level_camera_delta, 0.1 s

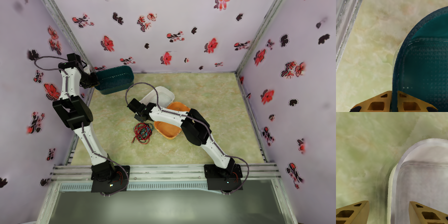R -157 796 455, -24 82 52, 62 -28 74, 40. L -451 694 608, 3 91 42, 92 -19 35, 3. Camera 851, 0 86 51, 100 0 0

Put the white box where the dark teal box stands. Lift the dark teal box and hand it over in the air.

R499490488496499504520 L526513487498501496497
